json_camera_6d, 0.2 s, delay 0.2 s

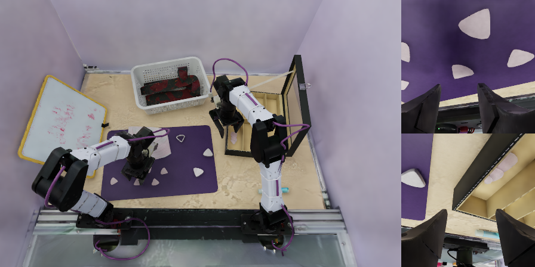R 118 -7 1039, -3 50 86, 91 -35 23, 62. L -257 185 981, -5 51 86, 94 30 -12, 45. Camera 990, 4 -49 -87
{"right": {"position": [0.118, -0.007, 1.039], "rotation": [-0.418, -0.790, 0.448, 0.908, -0.347, 0.234], "gripper": 0.062}, "left": {"position": [-0.257, 0.185, 0.981], "rotation": [0.324, -0.805, 0.497, 0.945, 0.303, -0.125], "gripper": 0.045}}

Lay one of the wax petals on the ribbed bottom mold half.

{"right": {"position": [0.118, -0.007, 1.039], "rotation": [-0.418, -0.790, 0.448, 0.908, -0.347, 0.234], "gripper": 0.062}, "left": {"position": [-0.256, 0.191, 0.992], "rotation": [0.324, -0.809, 0.490, 0.945, 0.299, -0.131], "gripper": 0.044}}
